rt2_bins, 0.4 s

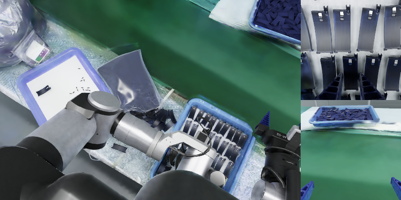R 538 -213 113, 95 16 -27, 17 -99 1, 103. L 255 -15 13, 17 1 -99, 1 -100 0, 24. Camera 122 44 898, 29 18 -94, 53 -85 0

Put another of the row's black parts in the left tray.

0 128 128 128 128 128 128 0 129 128 127 128 128 128 229
